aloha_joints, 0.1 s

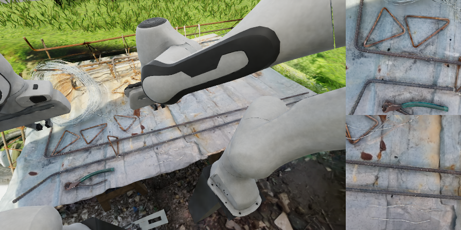R joints 34 -36 4 -163 3 127 79, 258 -112 275, 0 0 -100, 2 -100 0, 17. L joints -10 -40 1 -163 1 123 34, 309 259 289, 0 0 -100, 1 -100 0, 16. Camera -123 0 708, 58 -25 -77, -39 -92 1
[-0.171, -0.699, 0.009, -2.852, 0.012, 2.152, 0.601, 0.20, 0.592, -0.633, 0.065, -2.843, 0.051, 2.210, 1.382, 0.22]

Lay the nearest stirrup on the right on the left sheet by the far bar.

[-0.171, -0.699, 0.009, -2.852, 0.012, 2.152, 0.601, 0.21, 0.591, -0.630, 0.065, -2.837, 0.051, 2.205, 1.383, 0.22]
